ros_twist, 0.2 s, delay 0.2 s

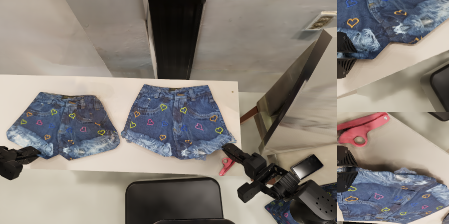R 288 -216 31, 54 46 -71, 68 26 69, 9. L 293 572 29, 20 -20 -96, -86 44 -27, 9. Camera 215 27 913, 26 -1 -97, -4 -100 0

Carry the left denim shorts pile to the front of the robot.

right_twist: {linear: {x: 0.000, y: 0.000, z: 0.000}, angular: {x: 0.00, y: 0.00, z: 0.00}}
right_gripper: {position: 0.000}
left_twist: {linear: {x: 0.024, y: -0.012, z: 0.202}, angular: {x: -0.31, y: -0.40, z: 0.02}}
left_gripper: {position: 0.000}
